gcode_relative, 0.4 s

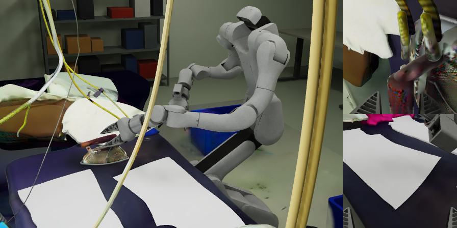R 357 -48 110, 50 71 -50, 82 -58 0, 119. L 675 -51 97, 60 -63 -50, -8 57 -82, 49. Camera 977 1618 826, -33 -88 -34, -94 35 0

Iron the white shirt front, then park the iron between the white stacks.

T1 G91 G1 X0.0 Y0.0 Z0.0 A0.0 B0.0 C0.0 S119.6
T2 G91 G1 X-3.8 Y3.3 Z2.4 A0.0 B0.0 C0.0 S50.0
